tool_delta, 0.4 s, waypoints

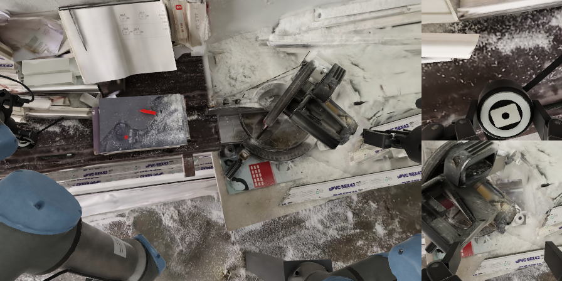R 429 607 211, -2 88 47, 100 1 1, 88. L -545 963 286, 1 100 0, 99 -1 -14, 58. Camera 1030, 6 95 29, 100 -7 0

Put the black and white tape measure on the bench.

L501500543500500500459
